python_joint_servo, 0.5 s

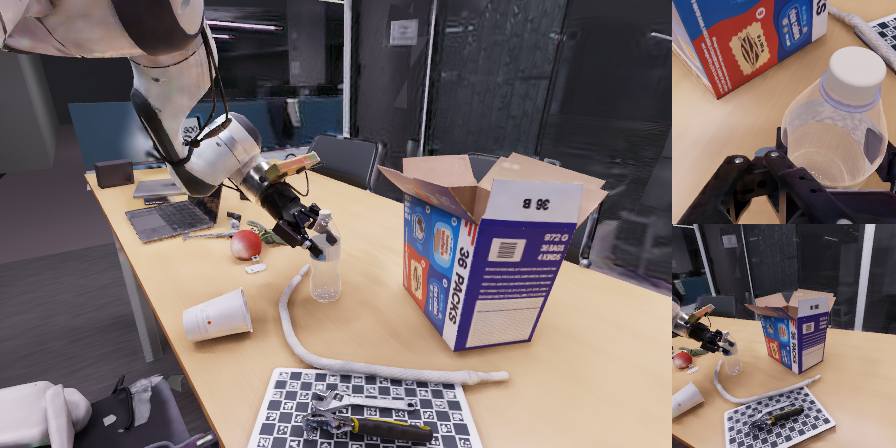R joints 50 49 2 -82 -49 97 -44, 533 356 124, 36 -74 -57, -90 -44 1, 61. Camera 166 -208 454, 53 76 -38, 82 -57 0
arm.servo_j([0.871, 0.856, 0.026, -1.436, -0.851, 1.687, -0.774])
arm.gripper.move(0.061)

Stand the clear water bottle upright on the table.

arm.servo_j([0.869, 0.858, 0.027, -1.434, -0.852, 1.687, -0.770])
arm.gripper.move(0.088)
